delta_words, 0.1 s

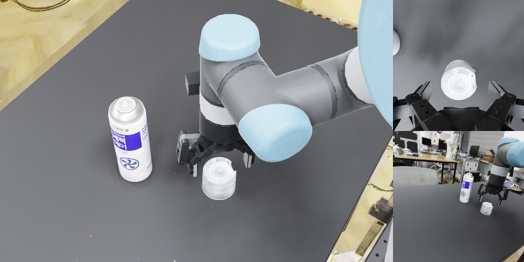R 42 736 506, 0 100 0, 98 0 20, 85. Camera 800, 0 78 62, 100 0 0

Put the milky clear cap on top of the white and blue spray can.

R down 35 tipaway 0
